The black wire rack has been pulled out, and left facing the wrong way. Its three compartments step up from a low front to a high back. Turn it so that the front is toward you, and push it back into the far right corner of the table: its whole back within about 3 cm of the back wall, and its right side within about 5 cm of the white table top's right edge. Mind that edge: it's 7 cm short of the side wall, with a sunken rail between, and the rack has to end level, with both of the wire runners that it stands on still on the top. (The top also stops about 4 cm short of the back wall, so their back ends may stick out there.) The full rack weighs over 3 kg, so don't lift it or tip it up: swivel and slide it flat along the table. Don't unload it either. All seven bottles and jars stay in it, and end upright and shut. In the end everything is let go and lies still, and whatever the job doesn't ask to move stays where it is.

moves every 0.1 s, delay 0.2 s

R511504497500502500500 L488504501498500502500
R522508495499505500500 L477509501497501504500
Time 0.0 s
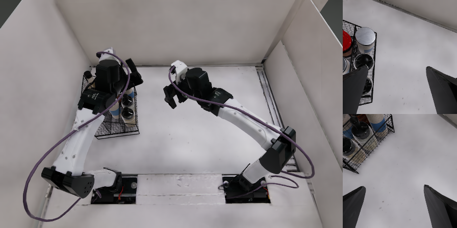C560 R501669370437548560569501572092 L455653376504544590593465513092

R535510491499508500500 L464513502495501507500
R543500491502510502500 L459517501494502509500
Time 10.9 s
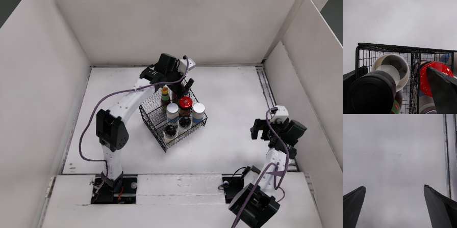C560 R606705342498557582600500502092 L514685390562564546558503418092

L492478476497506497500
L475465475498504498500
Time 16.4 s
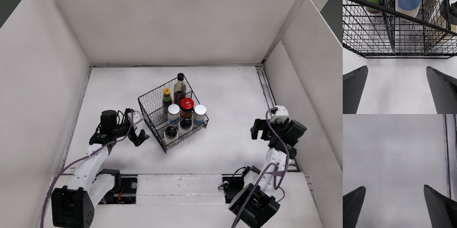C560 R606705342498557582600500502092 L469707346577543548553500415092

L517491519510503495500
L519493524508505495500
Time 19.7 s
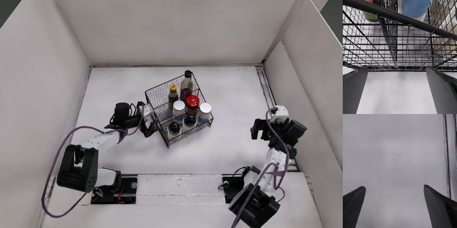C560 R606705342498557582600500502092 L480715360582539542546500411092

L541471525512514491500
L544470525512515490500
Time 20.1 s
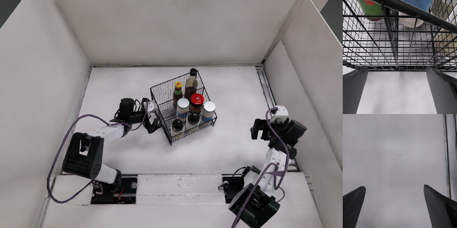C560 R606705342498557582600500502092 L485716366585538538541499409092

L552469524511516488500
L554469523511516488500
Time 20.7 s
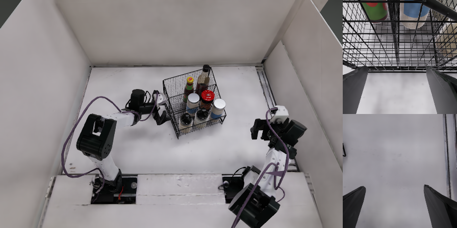C560 R606705342498557582600500502092 L499716376590533529531500405092

L560471513508515488500
L561472511508515488500
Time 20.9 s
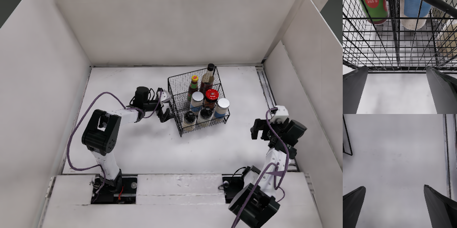C560 R606705342498557582600500502092 L504716380592530526528500404092

L562473508508514489500
L562474506507514489500
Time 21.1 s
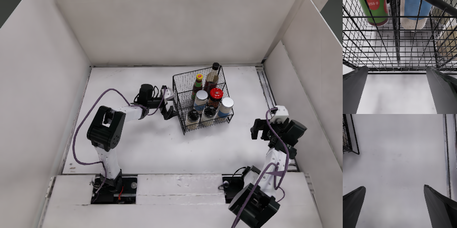C560 R606705342498557582600500502092 L509716383593528523524500403092

L563474504507513489500
L563475503506513489500
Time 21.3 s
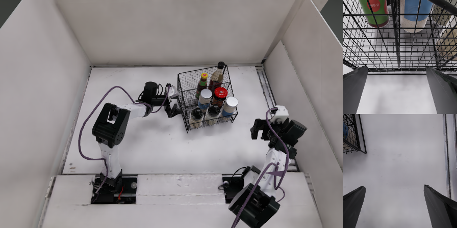C560 R606705342498557582600500502092 L515716385594526521521500402092

L563476501506513490500
L563477499505512490500
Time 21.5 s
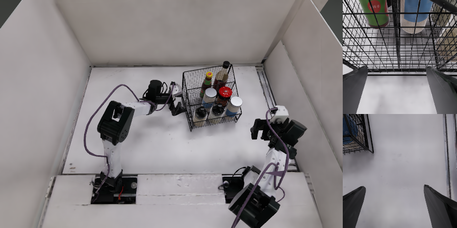C560 R606705342498557582600500502092 L521716388595524518519501402092

L563477497505512491500
L563478495504512491500
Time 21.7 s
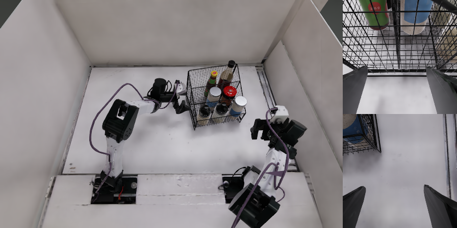C560 R606705342498557582600500502092 L526715390596523516516501401092

L564479494504512491500
L564480492503511492500
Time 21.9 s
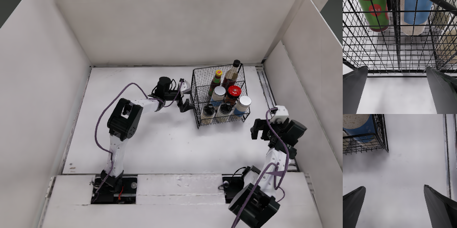C560 R606705342498557582600500502092 L533715392597520513513501401092

L564482490503511492500
L563484487502511493500
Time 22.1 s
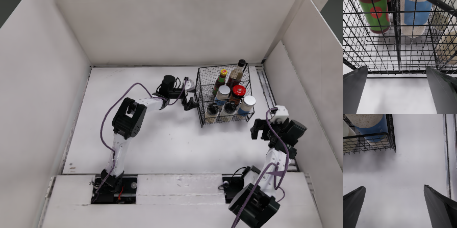C560 R606705342498557582600500502092 L539714394598518511511502401092

L563487486501510494500
L563488484500510494500
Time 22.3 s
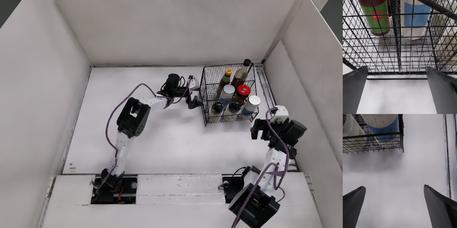C560 R606705342498557582600500502092 L545714396598515509508503400092

L560489482500510495500
L557490480499509496500
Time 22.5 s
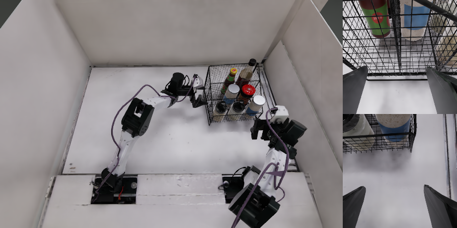C560 R606705342498557582600500502092 L551713397599514506506504400092

L550491478499508497500
L545492477499508497500
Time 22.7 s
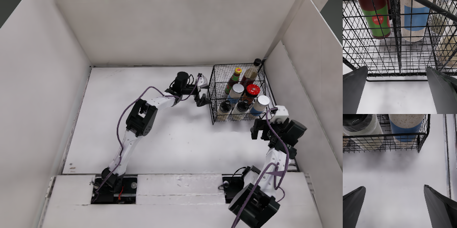C560 R606705342498557582600500502092 L557713398599512504504504400092

L538493476499507498500
L534494476499507498500
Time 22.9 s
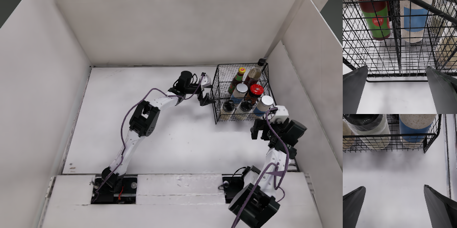C560 R606705342498557582600500502092 L560713398599511503503504400092

L519496485497503499500
L508497494496501501500
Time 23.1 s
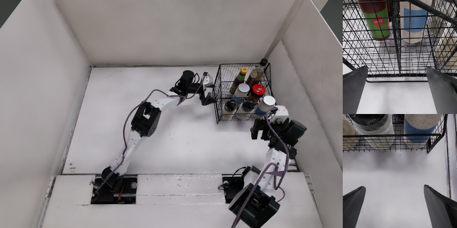C560 R606705342498557582600500502092 L562712399599511502502504400092

L501498499495499501500
L494494498496499501500
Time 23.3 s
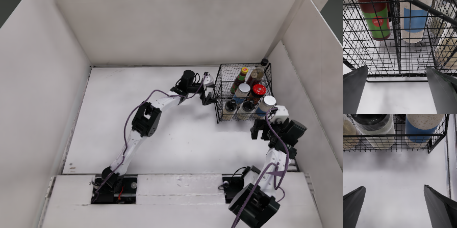C560 R606705342498557582600500502092 L562713398599512502502503400092

L489489499497500500500
L485486498
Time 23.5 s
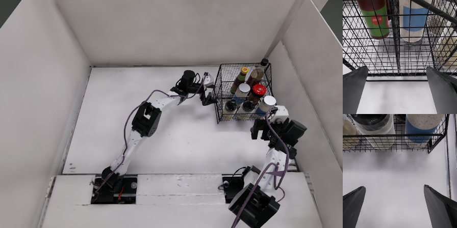C560 R606705342498557582600500502092 L562713398599513502502502400092

L485478498
L486468498501501497500
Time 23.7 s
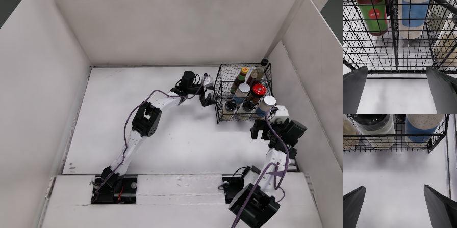C560 R606705342498557582600500502092 L561718398599515502502498400092

L489459498503501496500
L492457495504502495500
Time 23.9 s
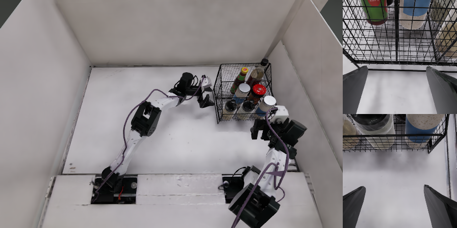C560 R606705342498557582600500502092 L558720398598517503504496400092

L493459494504503495500
L493463495504503495500
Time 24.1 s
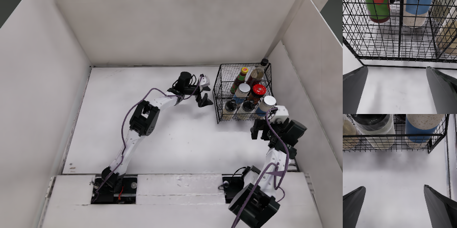C560 R606705342498557582600500502092 L556717399599517504504496400092

L493465496504503495500
L495467497504502496500
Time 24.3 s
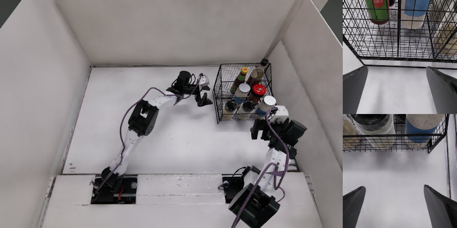C560 R606705342498557582600500502092 L555716398599517503504495400092

L498466496504502495500
L501465496505503495500
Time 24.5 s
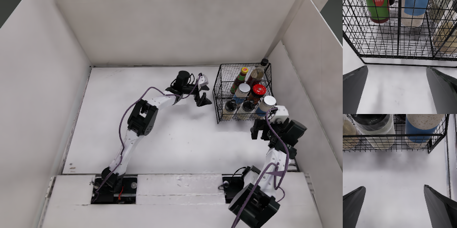C560 R606705342498557582600500502092 L554717398598517503504495400092

L501466495505503495500
L501466496505503495500
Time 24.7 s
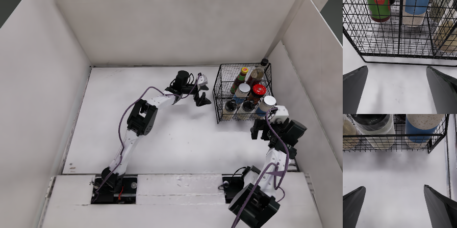C560 R606705342498557582600500502092 L554716398598517503504495400092

L502467496505503495500
L502469497505502496500
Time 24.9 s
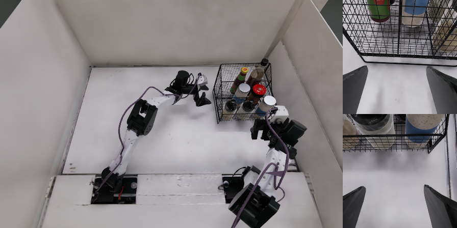C560 R606705342498557582600500502092 L554716398599517503504495400092

L501477498504501497500
L501490498
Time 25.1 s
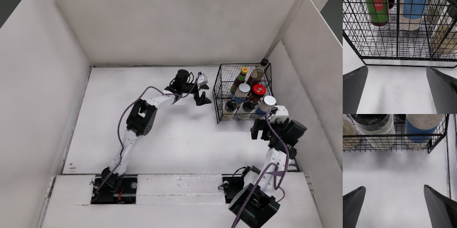C560 R606705342498557582600500502092 L554710398599514502503498400092

L501502499
L501511499
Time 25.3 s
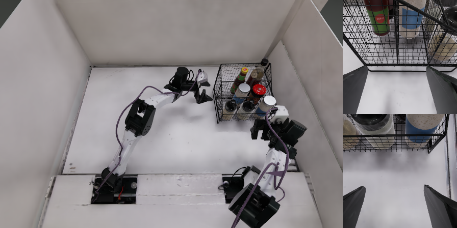C560 R606705342498557582600500502092 L554705398599512502502501400092

L500512499497500502500
L500512500497500501500
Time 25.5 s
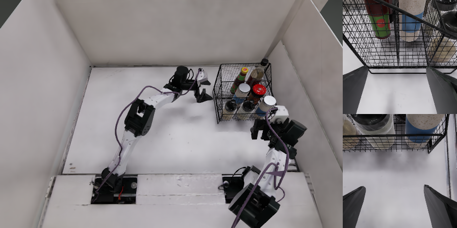C560 R606705342498557582600500502092 L554705398599511502502501400092

L500512500497500501500
L500511500
L500511499
L500511500
L500511500
L500509500
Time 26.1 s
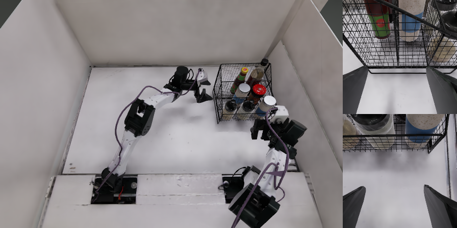C560 R606705342498557582600500502092 L554705397599511502502501400092

L501508500
L501504500
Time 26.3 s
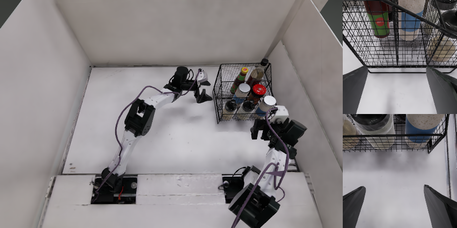C560 R606705342498557582600500502092 L554706397599512502502499400092

hold
L500498501
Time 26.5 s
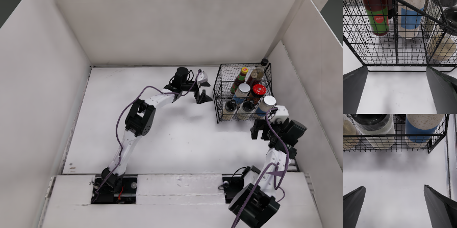C560 R606705342498557582600500502092 L554708397599513502502498400092

L500497501
L500497501
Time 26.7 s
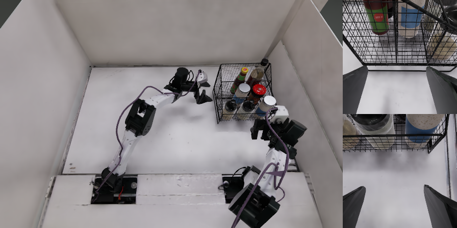C560 R606705342498557582600500502092 L554708397599512502502498400092

L500497500
L500497500
L500497500
L500497500
L500498500
L500498500
R495512509
R490524517501500501500
R491525517
R493526521
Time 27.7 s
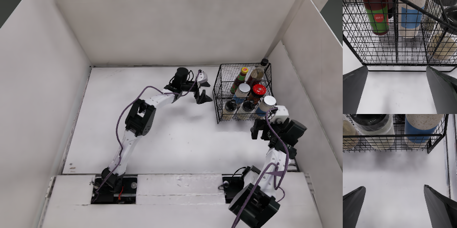C560 R605706344498556583600499503092 L554708397599512502502498400092

R499517527503504499500
R502509532504504498500
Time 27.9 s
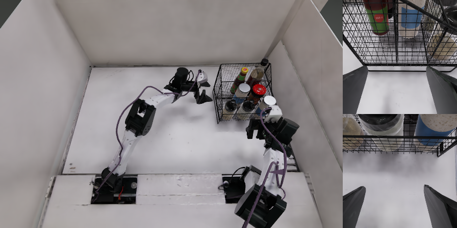C560 R603712345495558581600502505092 L554708397599512502502499400092

R501507531504503499500
R505502526503504499500
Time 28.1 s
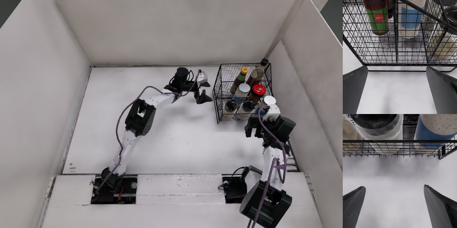C560 R602713350495558581600502506092 L554708397599512502502499400092

R505497524504504498500
R504492522505503497500
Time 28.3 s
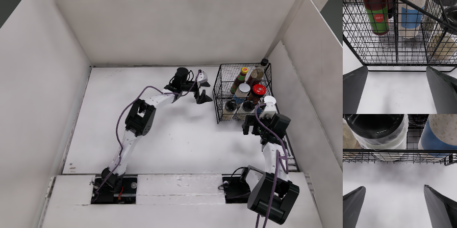C560 R602716353495559580600503504092 L554708397599512502502499400092

R504489521506502497500
R506485521509502497500
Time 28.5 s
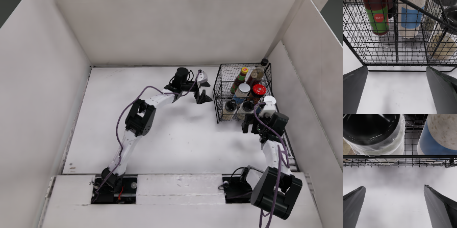C560 R602718355495560580600503504092 L554708397599512502502498400092

R506484521511501496500
R506483522513501496500
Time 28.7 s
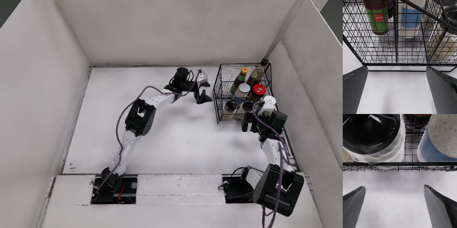C560 R602717357496559581600502503092 L554708397599512502502498400092

R505483522514500495500
R504484522515500495500
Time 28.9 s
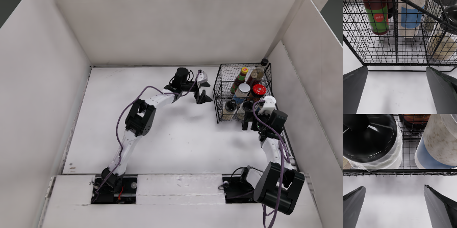C560 R603716359497556583600501503092 L554708397599512502502498400092

R503487522514500495500
R500487525514500496500
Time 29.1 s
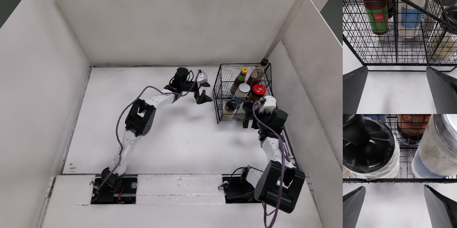C560 R604714361499552585600499502091 L554708397599512502502498400092

R498485530515501496500
R496482534515503497500
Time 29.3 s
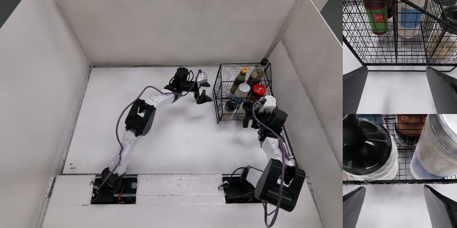C560 R604715362499551586600499502092 L554708397599512502502498400092

R496481536516504498500
R496479539517505498500
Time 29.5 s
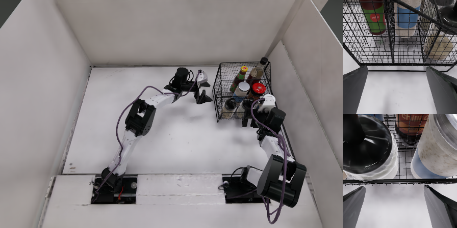C560 R604716365500550586600498501092 L554708397599512502502498400092

R497476541518506499500
R498473545519507498500
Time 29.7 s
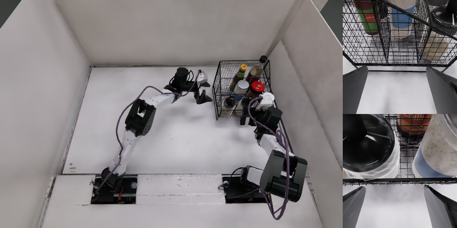C560 R602718368501550587600499500092 L554708397599512502502498400092

R500468548520508498500
R502463553522508498500
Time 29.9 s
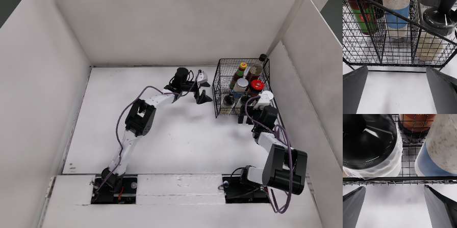C560 R601720371502549587600500498091 L554708397599512502502498400092

R503458557524509498500
R505455560525508498500
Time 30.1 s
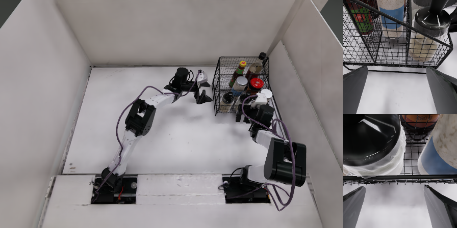C560 R599722375503550587600500496091 L554708397599512502502498400092

R506454560526508497500
R507452560527506497500
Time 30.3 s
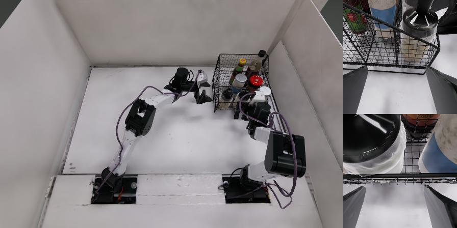C560 R599723380505548588600500494091 L554708397599512502502498400092

R508452560527505497500
R509451559527503497500
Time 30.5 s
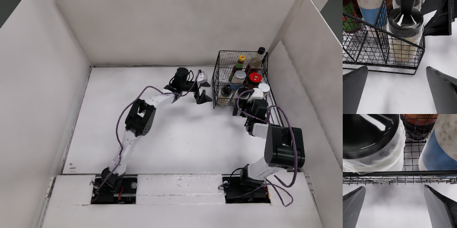C560 R599723385507545589600500492091 L554708397599512502502498400092

R510451558527502496500
R510452557527499496500
